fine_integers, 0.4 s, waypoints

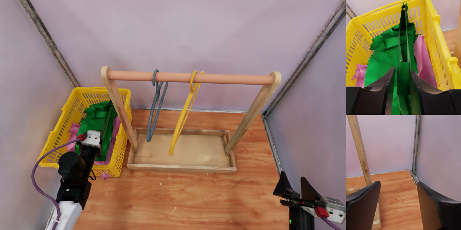R 225 -374 380, 95 -22 20, -23 -97 0, 55. L 396 334 291, 100 0 -8, -3 -94 -33, 23. Camera 50 -1 949, 58 2 -82, 4 -100 0
22471,-37384,38042,18646,-2161,22917,5504,39594,33350,29083,-21261,3652,-19566,2308

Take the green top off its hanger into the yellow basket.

22471,-37386,38046,18642,-2160,22917,5575,39582,33418,29124,-21179,3628,-19608,5582
